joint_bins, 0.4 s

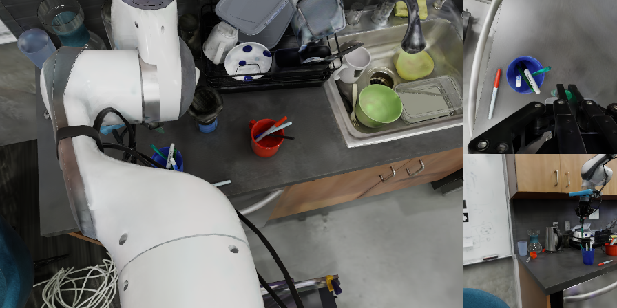R joints -2 -19 7 -128 16 113 75, 464 99 284, 4 23 -97, 96 25 9, 10. Camera 99 -11 932, 36 -8 -93, -20 -98 1

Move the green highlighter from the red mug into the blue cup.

130 126 125 113 146 130 131 0
